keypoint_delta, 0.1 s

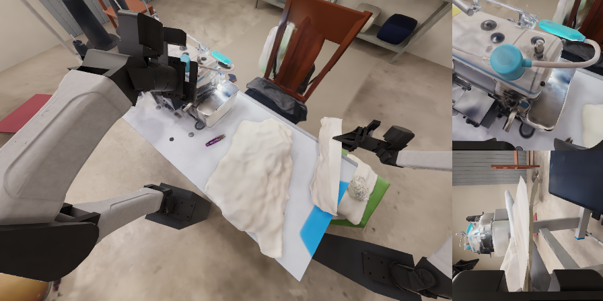R 497 576 304, -81 20 55, 15 98 -15, 11. L -137 354 353, 18 66 73, 97 0 -24, 74. Camera 586, 0 92 40, 100 0 0

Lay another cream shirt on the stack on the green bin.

R500504501505513502503491506 L500500500500501500500500500
